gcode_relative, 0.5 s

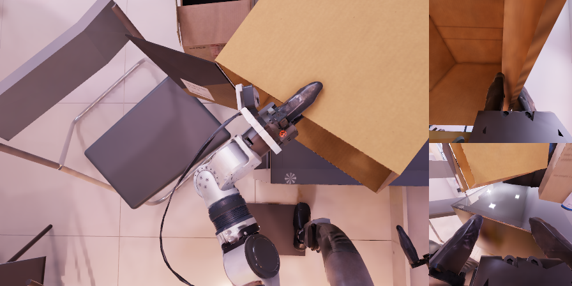R 196 -225 100, 90 36 -25, 38 -93 0, 79. L 426 72 354, 65 -74 18, 13 33 93, 4. Camera 299 208 846, 9 4 -100, 3 -100 -3

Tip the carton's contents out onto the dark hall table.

T2 G91 G1 X7.2 Y-7.1 Z-21.1 A13.2 B-3.7 C3.1 S0.0
